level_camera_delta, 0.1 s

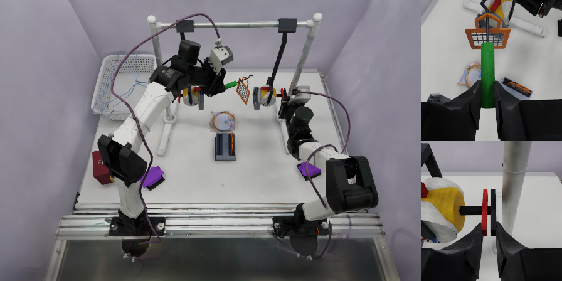R 297 766 623, 0 6 100, 100 -2 0, 17. L 41 639 579, 78 48 39, 45 -1 -89, 17. Camera 956, 0 87 50, 100 0 0

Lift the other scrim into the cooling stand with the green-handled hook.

R500500500500500500483 L481497476505516499483
